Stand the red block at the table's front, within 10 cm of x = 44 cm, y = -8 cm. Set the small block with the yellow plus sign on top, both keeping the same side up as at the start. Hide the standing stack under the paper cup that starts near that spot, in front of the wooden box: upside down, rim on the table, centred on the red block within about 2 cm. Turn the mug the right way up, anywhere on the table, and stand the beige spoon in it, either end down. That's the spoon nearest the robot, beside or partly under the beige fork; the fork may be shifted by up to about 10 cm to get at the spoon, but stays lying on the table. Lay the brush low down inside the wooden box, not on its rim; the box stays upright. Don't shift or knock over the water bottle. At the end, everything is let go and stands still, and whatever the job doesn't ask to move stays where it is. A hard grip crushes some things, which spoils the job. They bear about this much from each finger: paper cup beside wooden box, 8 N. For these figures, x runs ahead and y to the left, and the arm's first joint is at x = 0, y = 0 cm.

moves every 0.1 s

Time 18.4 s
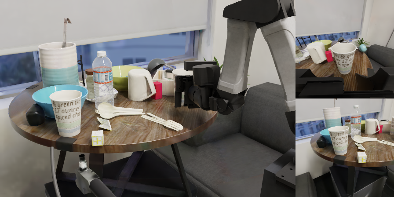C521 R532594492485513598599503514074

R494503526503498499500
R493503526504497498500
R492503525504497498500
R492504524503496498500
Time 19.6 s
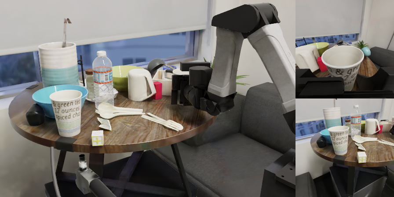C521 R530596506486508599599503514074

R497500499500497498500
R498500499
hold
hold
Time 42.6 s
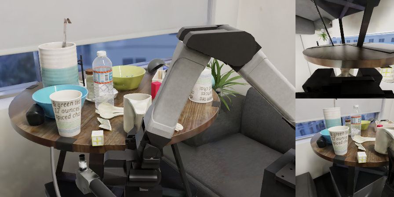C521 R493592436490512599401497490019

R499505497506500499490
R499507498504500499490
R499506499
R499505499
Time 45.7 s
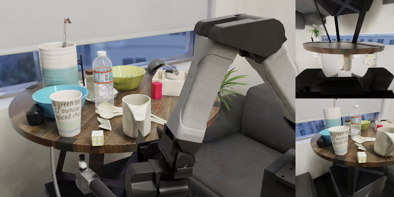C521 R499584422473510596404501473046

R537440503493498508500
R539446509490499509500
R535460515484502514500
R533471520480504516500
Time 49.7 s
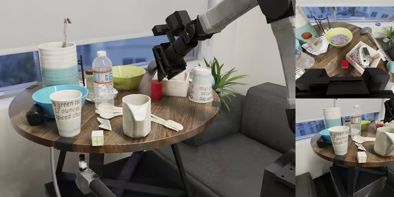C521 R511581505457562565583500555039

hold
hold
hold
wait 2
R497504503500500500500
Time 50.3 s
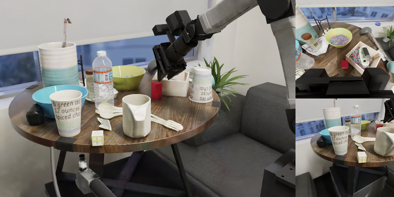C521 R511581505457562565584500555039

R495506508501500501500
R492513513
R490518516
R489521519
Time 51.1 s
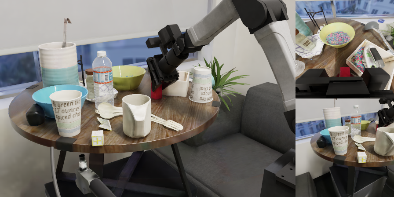C521 R506593513458564564584500555039

R497496506
R498496504
R499496503
R499497503
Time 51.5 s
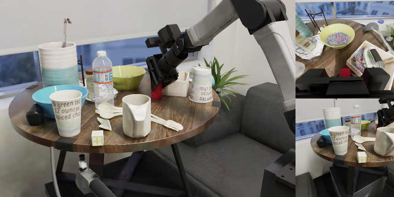C521 R506593513458563565584500555039

R500498502
hold
hold
hold
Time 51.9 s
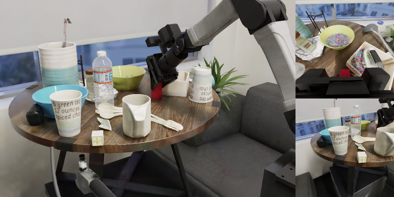C521 R505592514457562566584501554039

hold
hold
R501501499500500500461
R501501499500500500461
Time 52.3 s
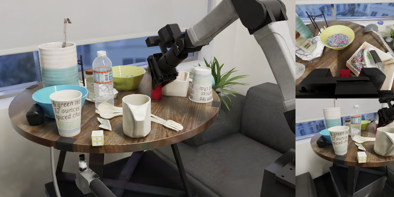C521 R505592514457562566584501555027

R501501499500500500473
R501501499500500499474
R501501499499500499474
R503498495498500498490
R505494491496500497490
R507476488498499499490
R508459484500498500490
R512452477502497502490
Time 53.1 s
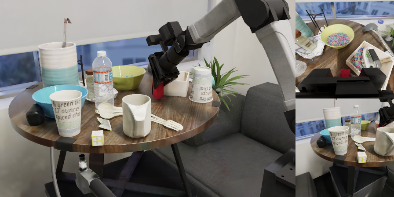C521 R507589512457564564584500555027

R513450473505496504490
R517472466504495503490
R518496463502495502490
R517515466500496500490
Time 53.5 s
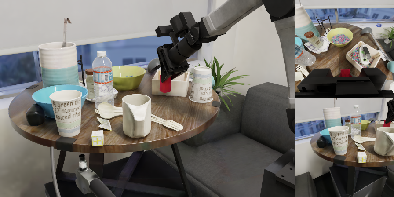C521 R514583501454562564582500558027

R514522471500496500490
R506514483501497501490
R499503493503497503490
R495497498504498503490
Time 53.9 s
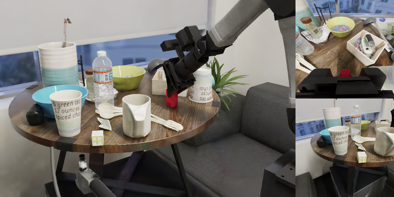C521 R518592495455564562581500559026

R496501497502498502490
R497501497
R498501496
R498501496
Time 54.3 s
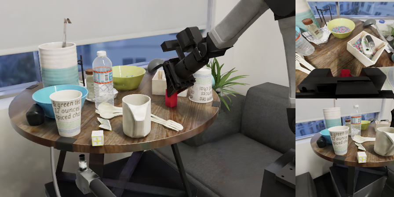C521 R517592496453562563580500560026

R498501496
R498501496
R498501496
R499501496
R499501496
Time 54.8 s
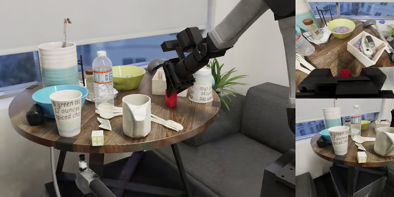C521 R517592496453562563580500560026

R500501497
R501501497
R501501497
R501501497
R501501497
R501501498
R501501498
R501501498
R501501498
R501501498
R501501498499500500526
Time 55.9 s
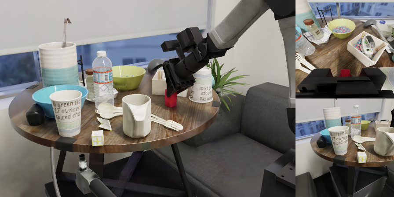C521 R517592495452562563580500560027

R501501499499501499526
R501501499499501499525
R500497503501501501505
R497494505503501502500
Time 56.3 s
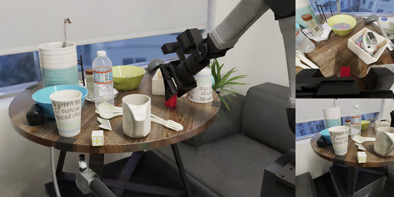C521 R518594493454565560580501560052

R497493506503501502500
R497493506503501502500
R497493506503501502500
R502492499501501500500
R507492492499501499500
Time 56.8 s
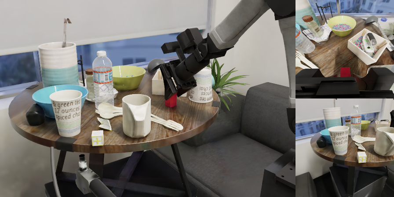C521 R518593494453564561580501560052

R516485480495503498500
R524481470492506496500
R523476458488509495500
R520473450485512494500
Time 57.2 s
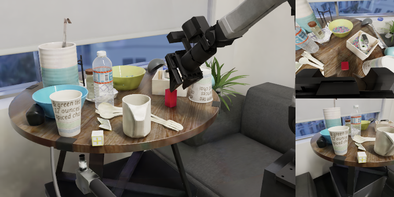C521 R522583487456566561582503557052

R509470442483514493500
R501464439482516492500
R492458441485518492500
R489457441487520492500
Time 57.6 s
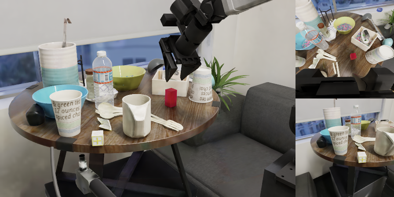C521 R516568469463574556587508548052

R488466441490523491500
R487475442492525489500
R481489445496526488500
R476501448500526487500
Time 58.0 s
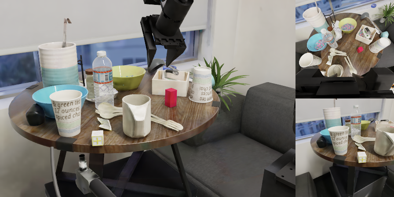C521 R502554450472576558594509534052

R469510450505525489500
R462511453510523493500
R458517460514519497500
R457523466515517501500
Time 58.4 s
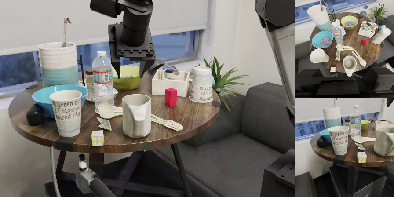C521 R484557431483573566598505520052

R460535474514514502500
R459543479513511503500
R465553486511508501500
R469559490509505500500
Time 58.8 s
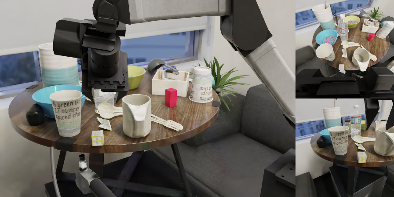C521 R471571422487565574599505514052

R477557496507504499500
R479551499505503499500
R483536501504502500500
R486525501503501501500
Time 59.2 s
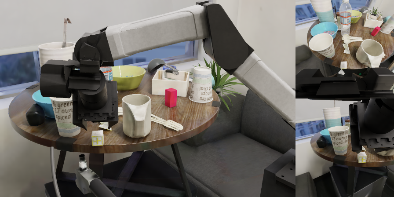C521 R466586421490563577599501511052

R491513500503501501500
R494508500503500501500
R495507500
R498509500
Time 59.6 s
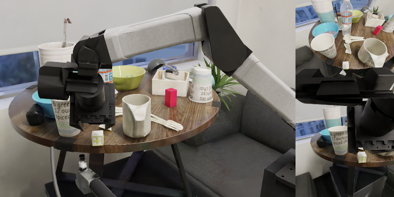C521 R464587421489563577599504511052

R500509501502500498500
R500509501502500497500
R500509501502500497500
R500508500
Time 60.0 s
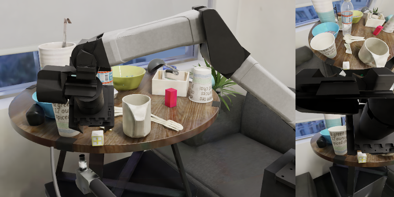C521 R464589421489562578599503511052

R502504500
R502498500
R501496501
R500496500
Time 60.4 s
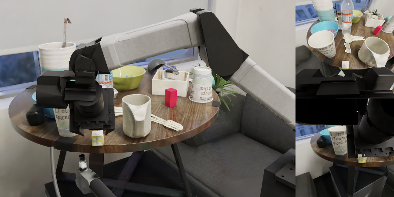C521 R464590421490561578599501511052

R499496500
R499497500
hold
hold
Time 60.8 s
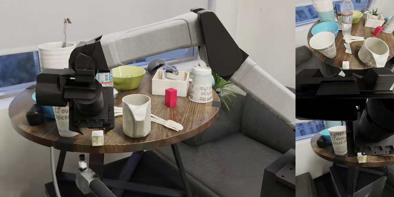C521 R464589421490561578599502511052

hold
R497504504500500502500
R493507508500499503500
R493513515
R495516520
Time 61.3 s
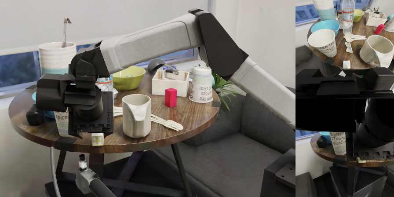C521 R463593421489561578599502512052

R497516527500501501500
R499514530
R497509525500501502500
R500510518500500500500
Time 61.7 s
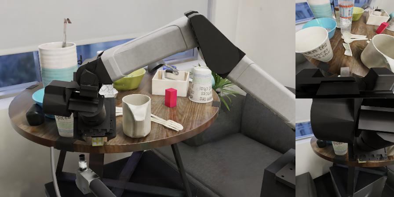C521 R464599429492561579600501510052

R498503510
R497500505
R499500504
R501501504
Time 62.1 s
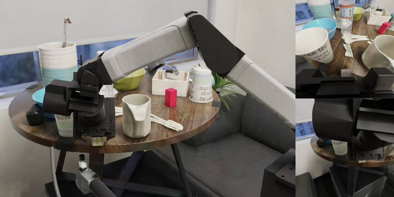C521 R463599430491561579599502510052

R501501504
R501501504
R502500504
R501499503
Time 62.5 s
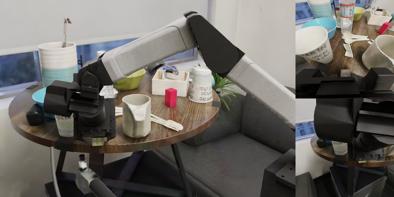C521 R464600431491561579599501511052

R500498501
R499496500
R499496499
R499496498
R499496498
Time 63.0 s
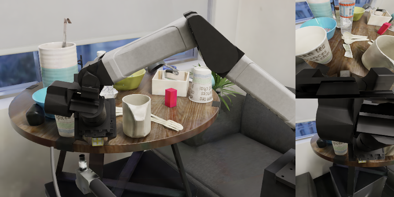C521 R464600432491561579599501511052

R499497499499500501460
R499497499499500501460
R499497498499500501461
R501499499499500500474
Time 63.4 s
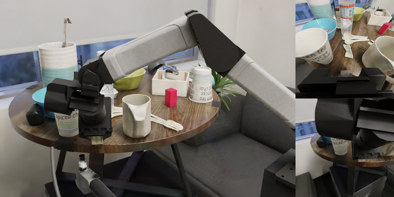C521 R463599431490561579599502511027

R501501499499500499474
R501501499500500499474
R508495498500500496490
R514489497500501493490
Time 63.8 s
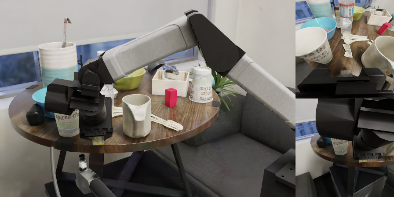C521 R465600431492562578599499511027

R514471493500500494490
R510452490500500496490
R508435490499499500490
R509425490
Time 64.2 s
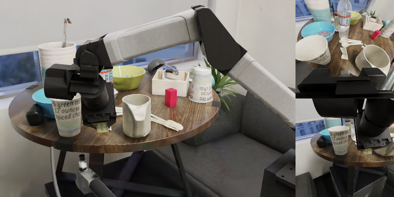C521 R468587431495562578599495510027

R516423492497497501490
R520427496495495500490
R526438505492493498490
R528447513490490497490
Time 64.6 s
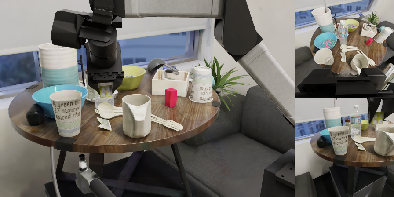C521 R472563429488566574599501515027

R530458528488487498490
R531466538488484499490
R534478549490481500490
R530485556492478503490
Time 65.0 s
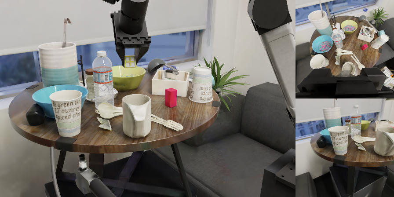C521 R488550443482575564597503524027

R528495562497476505490
R524500567502475508490
R519508568508475509490
R514511569513475510490
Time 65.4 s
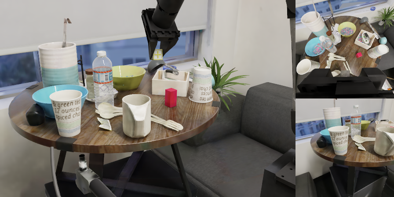C521 R504552465470575558592508538027

R509519570517477509490
R506524571520479508490
R506533567520482506490
R507538562519485504490
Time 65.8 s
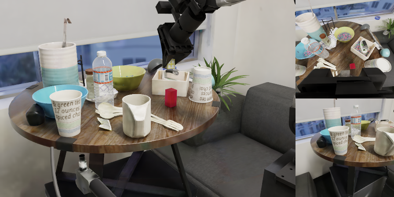C521 R514564484458567561586506551027

R504538551515488502490
R501540542512491501490
R496538528508493500490
R495536517505495499490
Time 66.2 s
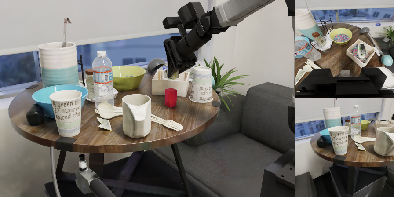C521 R518575495454561564582502558027

R494530510503497500490
R494527508
R497527506500499499490
R499528504
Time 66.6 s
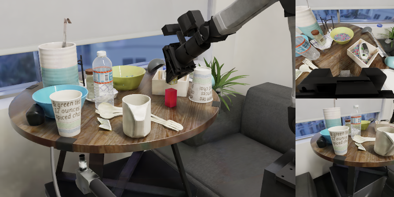C521 R516580496452560564580501559027

R500524503
R500521503
R500518504
R500517504
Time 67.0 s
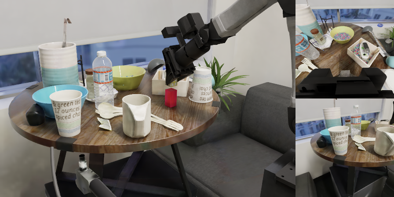C521 R516581496451559564580501560027

R500517503
R500517503
R501516502498500497490
R502510501
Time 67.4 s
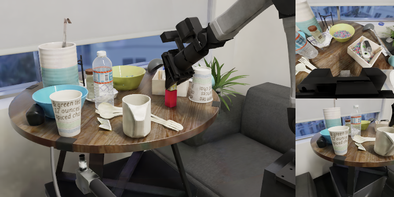C521 R516585496452561563580501560027

R501502501
hold
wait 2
R501501500500500500526
R500501500500500500526
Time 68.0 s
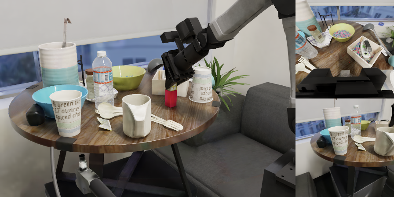C521 R516585496452561563580500560037

R500501500500500500525
hold
hold
hold
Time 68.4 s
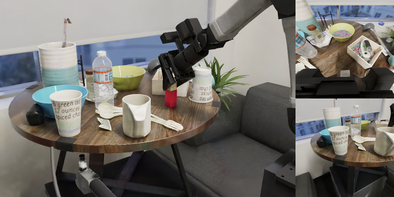C521 R516586496453561563580500560052

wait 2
R504497494499500499500
R508495489497500498500
R514484481
R519471475499500499500
R529460470501502501521
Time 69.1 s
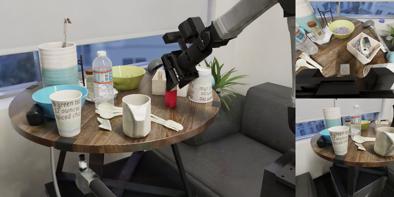C521 R520584491454564561580500560057

R535455469503503502521
R546463472503506502511
R555473475502508502500
R555484488502511501500
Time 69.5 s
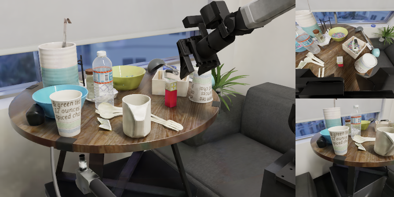C521 R534571485456558568584500554073

R551488500502512501500
R540493517501512501500
R533496528501512501500
R522499534500510500500
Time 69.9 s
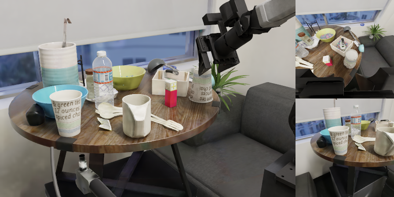C521 R549571490466558574591500541073

R511498539501507500500
R502491535503504501500
R499486528504503502500
R497484518504501502500
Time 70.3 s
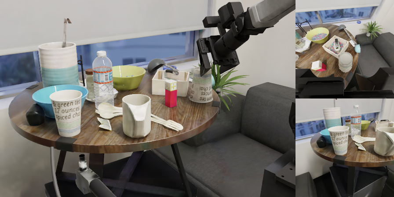C521 R551573499471560575593500536073

R497485512504501502500
R498488507503500502500
R498489506503500501500
R498489505503500501500
R498489505503501501500
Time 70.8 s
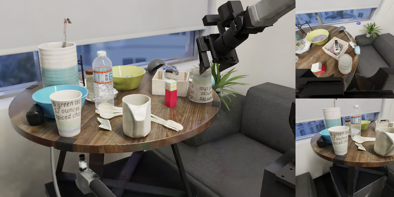C521 R551572500471559575593500536073

R498490505
R498492504
R499495502
hold
